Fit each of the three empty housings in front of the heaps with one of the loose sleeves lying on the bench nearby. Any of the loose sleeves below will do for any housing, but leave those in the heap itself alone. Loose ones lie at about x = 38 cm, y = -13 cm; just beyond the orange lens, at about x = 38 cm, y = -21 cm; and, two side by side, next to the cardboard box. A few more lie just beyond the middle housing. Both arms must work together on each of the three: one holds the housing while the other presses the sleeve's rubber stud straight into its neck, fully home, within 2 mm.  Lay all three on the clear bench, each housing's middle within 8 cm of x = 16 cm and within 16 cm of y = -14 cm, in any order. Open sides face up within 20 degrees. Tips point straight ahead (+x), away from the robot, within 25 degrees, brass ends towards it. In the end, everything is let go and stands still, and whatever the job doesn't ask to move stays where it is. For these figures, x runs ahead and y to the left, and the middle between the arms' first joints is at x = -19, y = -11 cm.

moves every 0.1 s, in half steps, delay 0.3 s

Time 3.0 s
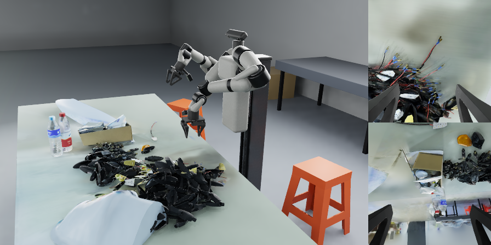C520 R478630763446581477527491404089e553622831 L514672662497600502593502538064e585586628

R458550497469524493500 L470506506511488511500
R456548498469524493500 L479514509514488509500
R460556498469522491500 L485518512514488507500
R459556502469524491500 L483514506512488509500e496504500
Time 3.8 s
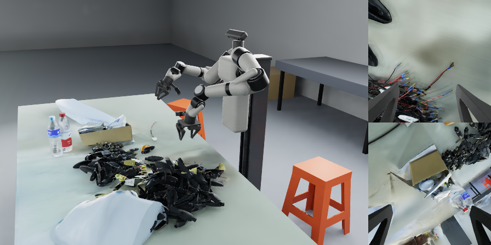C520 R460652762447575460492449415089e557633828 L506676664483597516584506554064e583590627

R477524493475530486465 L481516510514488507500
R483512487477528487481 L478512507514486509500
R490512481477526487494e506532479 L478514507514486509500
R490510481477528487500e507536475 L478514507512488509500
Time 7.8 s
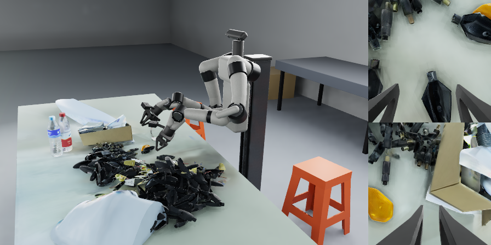C520 R440679726427566482448464578018e551668758 L470692673451586512524500597064e565632639

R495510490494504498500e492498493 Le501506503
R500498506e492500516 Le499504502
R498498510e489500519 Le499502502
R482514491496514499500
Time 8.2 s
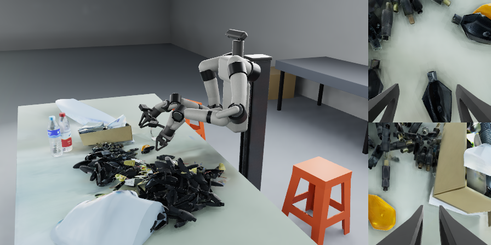C520 R439682723427567484451466581018e549667756 L470692673451586511523500597064e565633639

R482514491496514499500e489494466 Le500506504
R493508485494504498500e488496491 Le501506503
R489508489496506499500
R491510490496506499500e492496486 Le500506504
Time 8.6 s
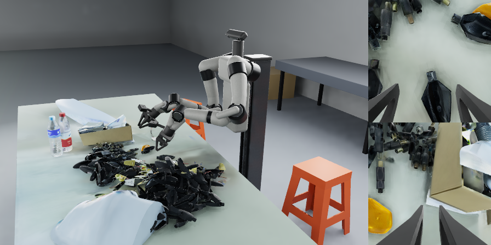C520 R437683723427567487455467583018e547667756 L470692673451586512524500597064e565633640

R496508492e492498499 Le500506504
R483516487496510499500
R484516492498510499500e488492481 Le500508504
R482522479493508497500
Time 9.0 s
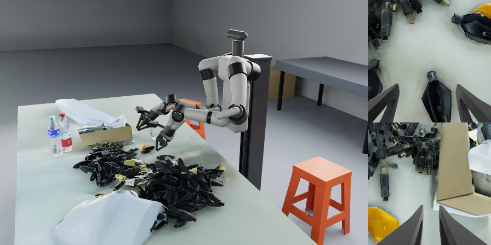C520 R435685721427567488458470586018e545666752 L470692673451586512524500597064e566634640

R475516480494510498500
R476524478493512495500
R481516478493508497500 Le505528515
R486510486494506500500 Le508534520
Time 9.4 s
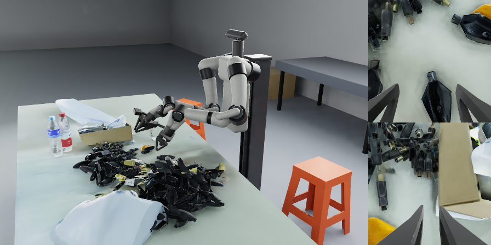C520 R432688719427568492464472589018e543664748 L470692673451586512524500597064e566635641

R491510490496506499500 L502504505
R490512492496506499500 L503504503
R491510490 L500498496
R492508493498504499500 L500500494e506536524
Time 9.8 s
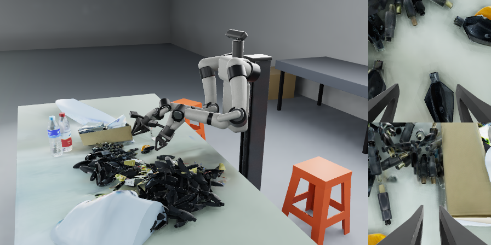C520 R428691716428569493468476592018e541662741 L470692672451586511523501597064e567639642

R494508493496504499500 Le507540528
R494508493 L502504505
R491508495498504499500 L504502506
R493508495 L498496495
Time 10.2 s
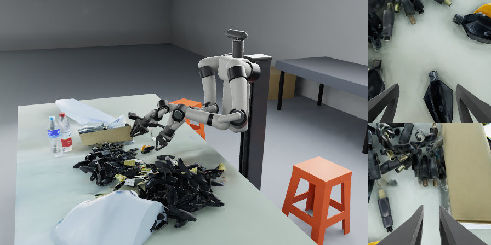C520 R426693715428569494471477593018e540660738 L470692672451586511523501597064e567641644

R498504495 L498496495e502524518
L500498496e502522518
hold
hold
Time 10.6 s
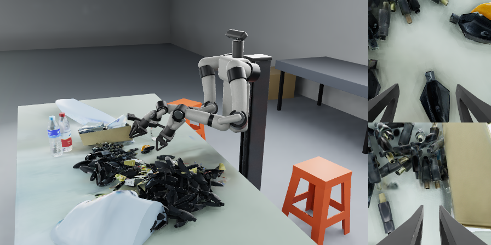C520 R425694714429570495472478593018e539659737 L470692673451586512524500597064e568643645

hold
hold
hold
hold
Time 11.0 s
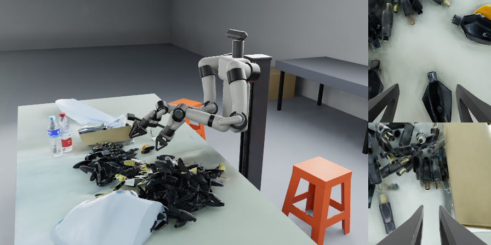C520 R425694713428570495472479594018e539659736 L470692673451586512524500597064e568645647

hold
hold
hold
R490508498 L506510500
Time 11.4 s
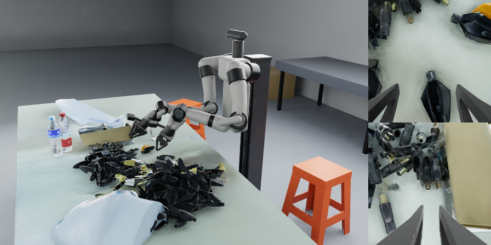C520 R425694713428570495472479594018e539659737 L470692673451586512524500597064e569646647

R481518495500496500500 L515520501
R469530491500492500500 L528536506501502498500
R463530486497490501500 L533544504
R470524489498492499500 L530538505499504497500e532522512
R478520490 L521530501e525524518
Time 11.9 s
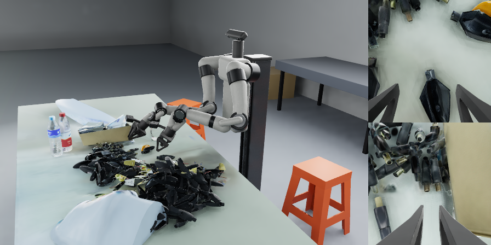C520 R422697713428570494471478593018e537658737 L471694673451586512524500597064e570647648

R480518490499496502500 L513526505
R485520494500496500500e478494513 L508524507
R493508497e486498514 L504514501
R490504503 L502514501
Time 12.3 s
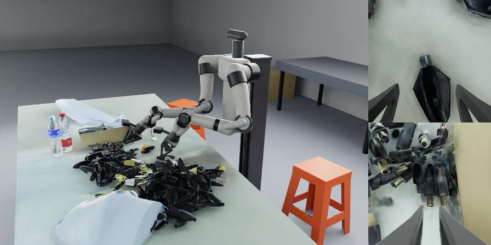C520 R417703712429570491467479592018e531655737 L477701674452587512525501597064e575650649

R493510502 L502516501e508512512
R496512500 L503518499e508514514
R497510501 L503518503
R496508500 L502514501
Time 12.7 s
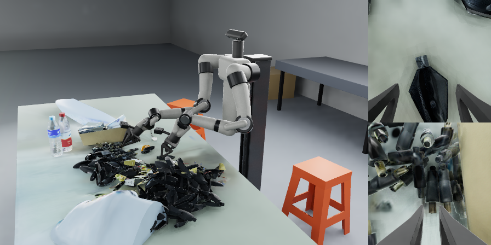C520 R415705711429570489466479592018e529654738 L476703675451586512526501597064e576651650

R497510501 L500514500
R500508500 L501512498
R500506500 L501510498
R497504501 L500508500
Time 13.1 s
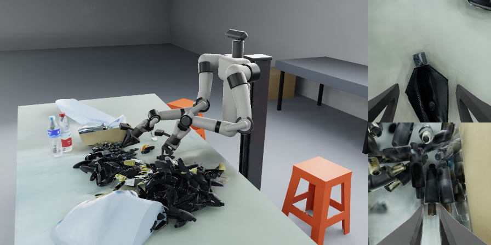C520 R414708711429570490466479592018e527654738 L477705675452587513526500597064e577652652

R499502502500500500482 L502510501500500500460e505508508
R500500500500500500482 L502506501500500500460e504508508
R503500499500500500492 L503506503503500499460
R502500501500500500492 L504506501501500498460
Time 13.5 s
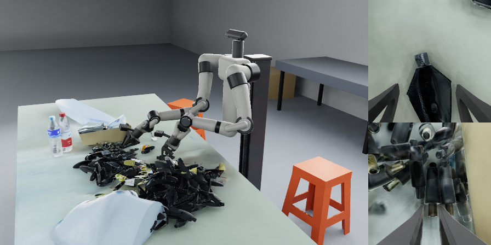C520 R414709711429570489466479592013e527654738 L477706674451586512526501597058e577652652

R500500500500500500492 L504506501501500498460
L502502501500500500460
hold
hold
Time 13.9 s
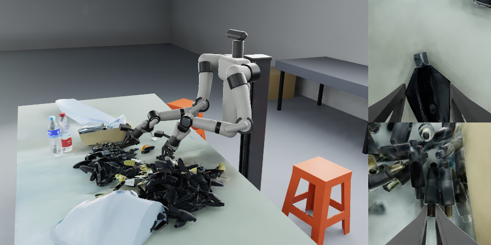C520 R414709712429570490466479592009e527654738 L477707674451586512526501597049e577653653

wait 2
R502488501 L500492500
R504476501 L500482500
R511454504500496500492 L504466500
R519448505500492500492 L499446497497502501490
R532458506501482498492 L499448497492510505490
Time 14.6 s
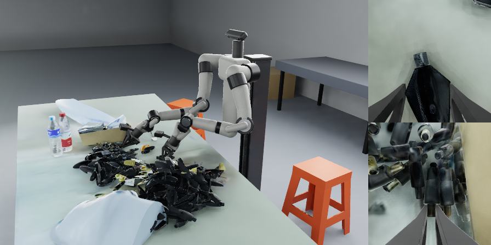C520 R414707712429569490466479592009e528654739 L477707675452587513526500597049e577653652

R547480505500474494492 L503462497488516508490
R561500508502468490492 L510478497483524511490
R564506511503464491492 L511486498482528513490
R564502507503462493492 L515488495481528512490
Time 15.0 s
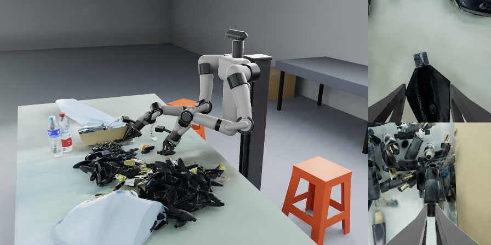C520 R418696710430569481458481589009e532658744 L478699675451586513529502596049e578651650

R564500505501462492492 L512484492481528512490
R566500501501462492492 L511486498481530512490
R565500503501462492492 L510486495481528512490
R566500501501462492492 L510486495481528512490
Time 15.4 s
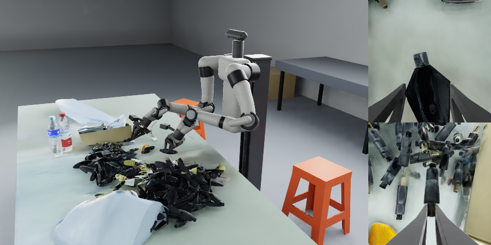C520 R430696711441573465436483575009e536664759 L482698676448584513546515587049e581643642

R566498501501462492492 L510484497481528512490
R565496497501460492492 L511484498481528512490
R565496497500460494492 L511484500482530513490e501442475
R565496497500460494492 L511486498481530512490e500440477
